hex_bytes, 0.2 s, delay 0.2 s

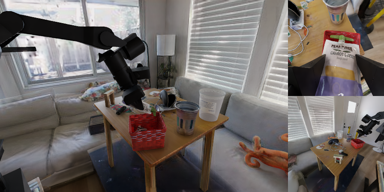R -22 212 468, 41 90 14, 23 4 -97, 58. Camera 375, -1 37 93, 100 2 0

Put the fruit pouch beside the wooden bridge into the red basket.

7F97F48B080C76A83D676
